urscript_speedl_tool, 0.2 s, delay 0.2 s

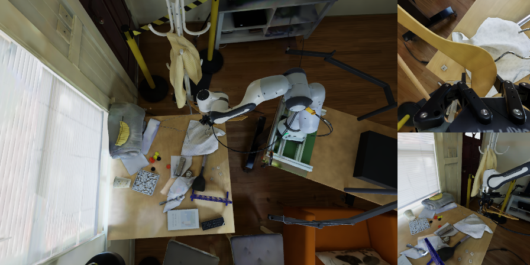R 75 1358 421, 14 98 -13, -73 1 -68, 53. Camera 1552, 0 97 24, 100 0 0

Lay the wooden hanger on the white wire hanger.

speedl(in_tool([-0.046, 0.078, 0.038, 0.02, -0.05, -0.19]), a=5)
rq_move(218)
